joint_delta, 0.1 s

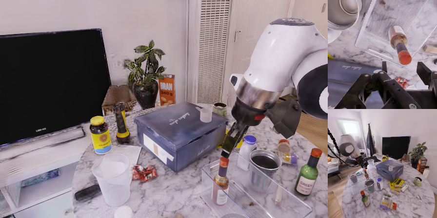R joints 2 -1 15 -150 -10 164 17, 473 144 213, 24 3 -97, -14 99 -1, 57. Camera 267 592 577, 65 -61 -45, -70 -71 -3

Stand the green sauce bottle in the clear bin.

R457394430421526424439499
